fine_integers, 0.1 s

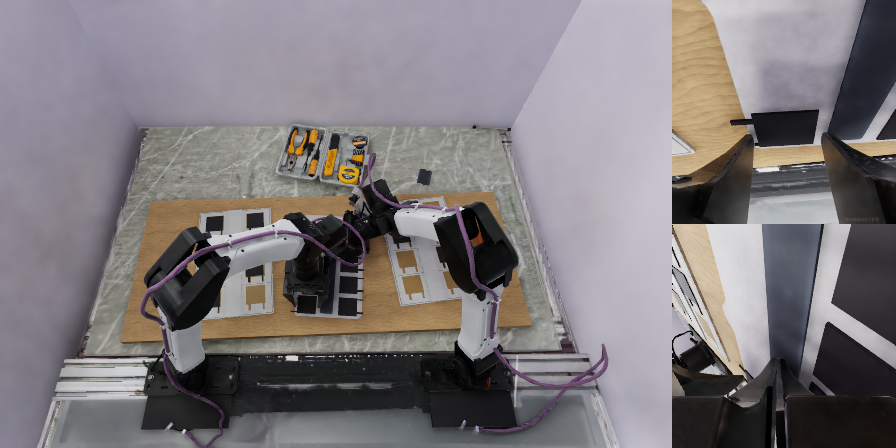R 292 -7 32, 3 74 -67, -2 -67 -74, 0. L 168 55 38, -4 -2 -100, -6 -100 2, 51. Camera -164 10 964, 50 -2 -86, -1 -100 2
29221,-735,3218,-23026,391,-245,0,16770,5454,3774,31228,-927,-685,5145

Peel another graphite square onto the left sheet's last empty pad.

29205,-1206,2491,-23375,477,-311,0,16498,5811,2762,31543,-921,-1105,5186
